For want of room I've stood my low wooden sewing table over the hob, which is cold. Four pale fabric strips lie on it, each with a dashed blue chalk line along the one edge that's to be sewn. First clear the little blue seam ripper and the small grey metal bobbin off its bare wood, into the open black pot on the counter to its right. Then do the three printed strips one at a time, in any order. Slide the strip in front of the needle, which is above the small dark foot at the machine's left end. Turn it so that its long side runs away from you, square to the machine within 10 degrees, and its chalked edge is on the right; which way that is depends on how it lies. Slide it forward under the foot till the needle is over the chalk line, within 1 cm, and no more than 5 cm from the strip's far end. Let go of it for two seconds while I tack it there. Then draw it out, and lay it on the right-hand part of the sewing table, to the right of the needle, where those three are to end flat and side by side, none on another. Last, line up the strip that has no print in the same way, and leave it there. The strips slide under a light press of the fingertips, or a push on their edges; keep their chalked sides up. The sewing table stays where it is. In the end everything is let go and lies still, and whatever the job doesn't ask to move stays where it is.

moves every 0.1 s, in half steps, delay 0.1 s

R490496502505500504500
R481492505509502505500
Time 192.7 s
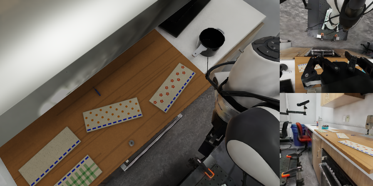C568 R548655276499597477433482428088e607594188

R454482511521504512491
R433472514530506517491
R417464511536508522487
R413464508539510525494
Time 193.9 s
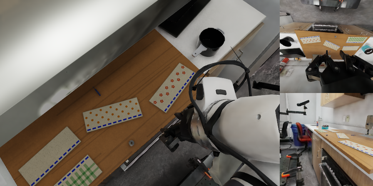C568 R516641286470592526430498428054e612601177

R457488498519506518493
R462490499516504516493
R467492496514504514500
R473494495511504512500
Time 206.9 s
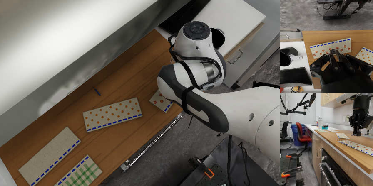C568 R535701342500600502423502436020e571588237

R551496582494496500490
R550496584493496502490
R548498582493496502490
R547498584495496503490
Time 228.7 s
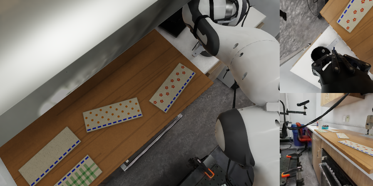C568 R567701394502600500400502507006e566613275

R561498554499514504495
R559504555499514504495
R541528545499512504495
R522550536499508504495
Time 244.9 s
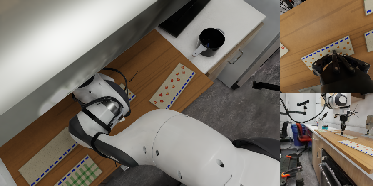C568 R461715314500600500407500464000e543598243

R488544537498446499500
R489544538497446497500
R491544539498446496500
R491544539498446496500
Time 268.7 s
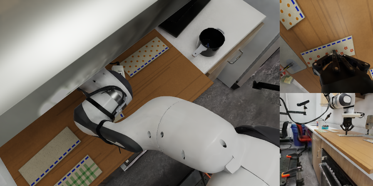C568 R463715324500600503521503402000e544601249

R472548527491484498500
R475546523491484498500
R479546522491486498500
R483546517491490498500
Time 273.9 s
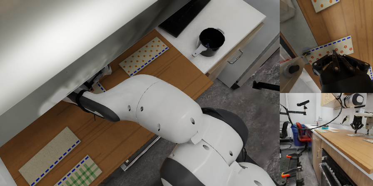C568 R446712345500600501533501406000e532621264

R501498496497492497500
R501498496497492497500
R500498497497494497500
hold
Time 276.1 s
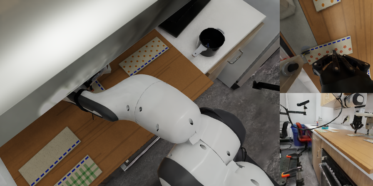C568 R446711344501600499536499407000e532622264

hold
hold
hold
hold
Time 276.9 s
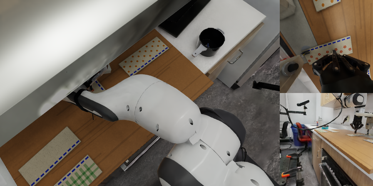C568 R446711344501600499536499407000e532622264

hold
hold
R501508498
R501522498
R501538498
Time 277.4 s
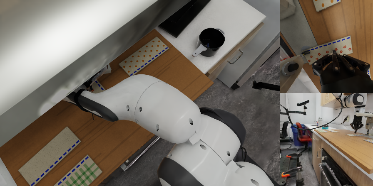C568 R446711344501600499536499407000e532622264

R500552500
R496556505
R491558508
R491552508
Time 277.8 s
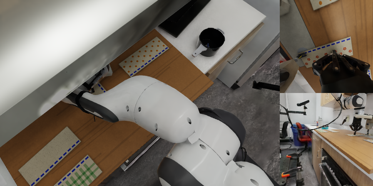C568 R447715343503600498536497407000e532622264

R491550508
R491550508
R491548508
R496546502503504503500
R500546497503506503500
R513544482503516503500
R524542468502526501500
R544542445500538500500
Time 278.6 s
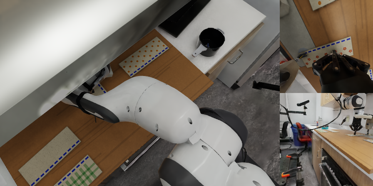C568 R447715343501600499535499406000e532621264

R560542425498548499500
R576540410498552496500
R584538400497556495500
R589540397497556495500
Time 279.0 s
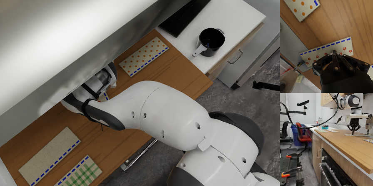C568 R452715337499600501513501401000e536612259

R597548391495568496500e547424435
R593550395497564497500e546428436
R602542388497562495500e552424432
R602544395497558495500
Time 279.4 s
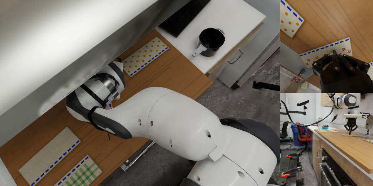C568 R459715330499600500489500401000e540606253

R597544409497558495500
R594544419498556496500
R591538433497556497500
R590534440497556497500
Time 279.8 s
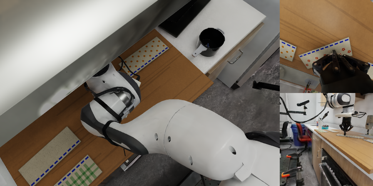C568 R469715322500600500464500407000e546598246

R590534452497556495500
R586534466498556496500
R585534483498556496500
R583532497500554497500
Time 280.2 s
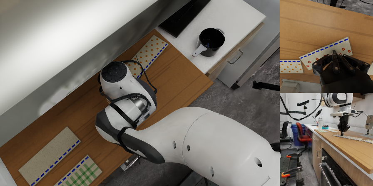C568 R481715317500600499438499421000e553593240

R584532518498554496500
R582534533500554497500
R577528552500550497500
R574524565500546497500
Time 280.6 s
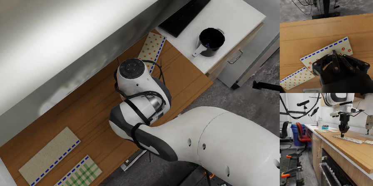C568 R493715319499600499417499445000e558591238

R568528575501538496500
R560530581501532496500
R546530588501524496500
R537532596500520497500
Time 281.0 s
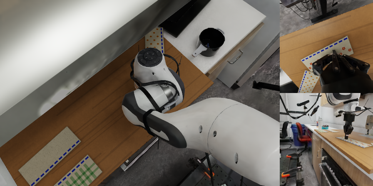C568 R504715327499600499408499461000e559591240

R532532602498514496500
R529530605498510496500
R519532584497504495500
R514534577
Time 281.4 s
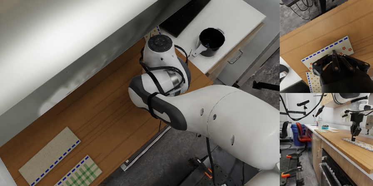C568 R511715340498600499404498472000e558593245

R510536571498496496500
R510536571498496496500
R509536560498496496500
R507536553498494496500
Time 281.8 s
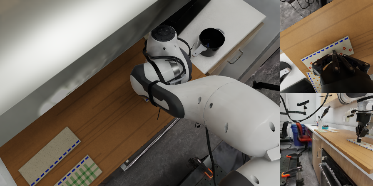C568 R514715348499600499404499474000e557596250

R506536549498494496500
R504538545498494496500
R505538544498494496500
R504536542498494496500
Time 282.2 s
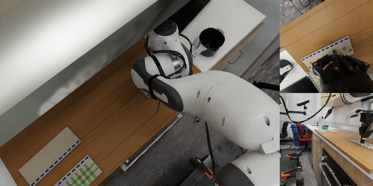C568 R515715352499600499403499474000e556597252

R503536537498494496500
R502536535498494496500
R502536535497492497500
R501536533497492497500
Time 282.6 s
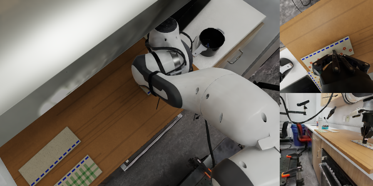C568 R516715355499600500403499474000e555598254

R500536528497494497500
R499538523498494496500
R499538520498494496500
R497538519498494496500
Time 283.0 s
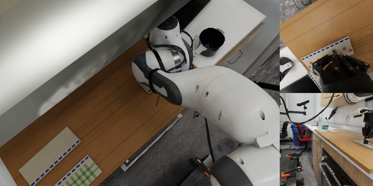C568 R516715357499600499404499474000e555599255

R500500500500500500500
hold
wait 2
R496500499
R496500499
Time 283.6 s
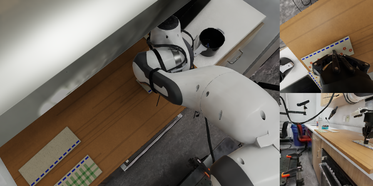C568 R517715357499600499403499474000e555599255

R496500499
R496500499
R496500499
hold
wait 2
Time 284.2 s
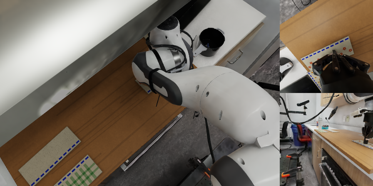C568 R516715356499600499403498474000e555599255

hold
hold
hold
hold
hold
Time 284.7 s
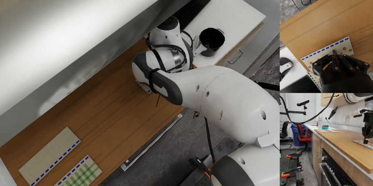C568 R516715356499600499404498474000e555599255

hold
R503490503
R502480504501498498500
R503462515501486498500
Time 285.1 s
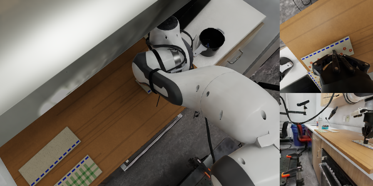C568 R516715356499600499404499473000e555599255

R501448527501472498500
R502452538500458500500
R503464547500448500500
R503482552498444499500
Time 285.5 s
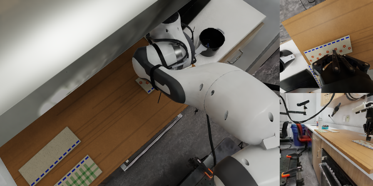C568 R517709359500600500408500462000e556599255

R502496557498442499500
R498506561498442499500
R496510564498440499500
R496512564498440499500
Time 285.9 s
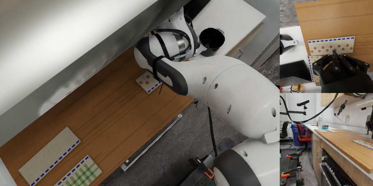C568 R519706364500600501419501441000e557600257

R494510566497440500500
R494510566497440500500
R494508566499440502500
R494510566500440500500
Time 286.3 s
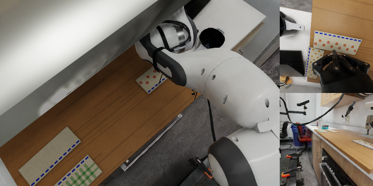C568 R520706373501600500442501419000e557604263

R494510563500440500500
R494510563498440499500
R493510565497440500500
R493512567499440502500
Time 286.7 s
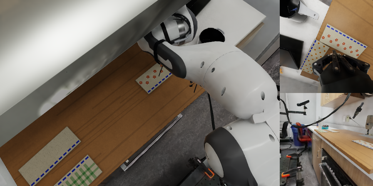C568 R521706379501600501463501407000e557608268

R493516570499440502500
R494520573499440502500
R494522573499440502500
R490520559499456502500
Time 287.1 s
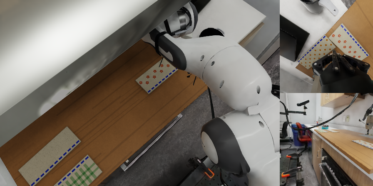C568 R522706388501600500494500400000e558615275

R488522555499462502500
R487522549499466502500
R487522547500468500500
R488522542500472500500
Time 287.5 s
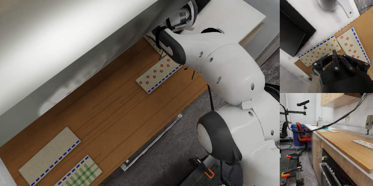C568 R523707394501600500511500401000e558622280

R486522538499474502500
R486522532499476502500
R484522531500478503500
R486522530500480503500
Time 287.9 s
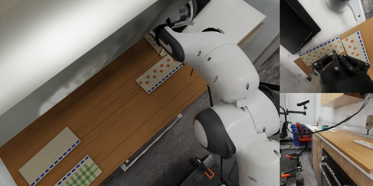C568 R524708398501600500519500402000e558628283

R487522525500482503500
R486520520499486502500
R484518513499488502500
R482516509499490502500
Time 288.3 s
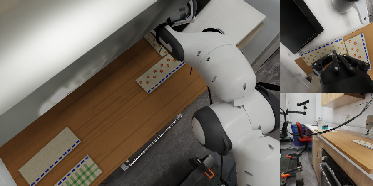C568 R524709401501600500524500403000e558632286

R482514506499490502500
R483514504499490502500
R485514503499492502500
R486514504499494502500
